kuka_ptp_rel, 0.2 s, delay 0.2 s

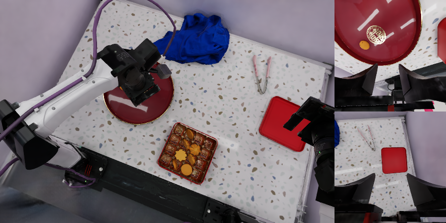R joints -1 76 77 -40 13 0, 362 -348 262, 75 -24 -61, -19 -97 15, 89. L joints -24 102 88 -69 -1 10, 298 181 126, 11 -3 -99, -56 -83 -3, 58. Camera 153 0 757, 20 8 -98, 35 -94 0

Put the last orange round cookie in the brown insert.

L: PTP_REL {A1 4.13, A2 2.14, A3 -1.96, A4 3.80, A5 0.88, A6 8.46}
L: GRIP(59.4)
